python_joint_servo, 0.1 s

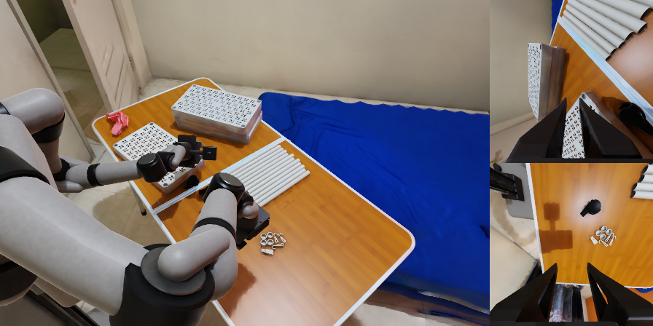R joints -71 58 -88 -115 3 38 -53, 365 -184 159, 0 0 -100, 99 16 0, 50. L joints 15 28 -32 -133 -76 71 -38, 450 199 115, 71 31 -63, -43 -52 -74, 20. Camera 134 -507 860, 40 56 -73, 82 -58 0
right.servo_j([-1.239, 1.020, -1.540, -2.004, 0.050, 0.655, -0.928])
right.gripper.move(0.050)
left.servo_j([0.254, 0.487, -0.557, -2.314, -1.329, 1.242, -0.658])
left.gripper.move(0.020)

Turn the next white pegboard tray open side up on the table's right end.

right.gripper.move(0.051)
left.servo_j([0.207, 0.418, -0.524, -2.254, -1.299, 1.211, -0.661])
left.gripper.move(0.015)
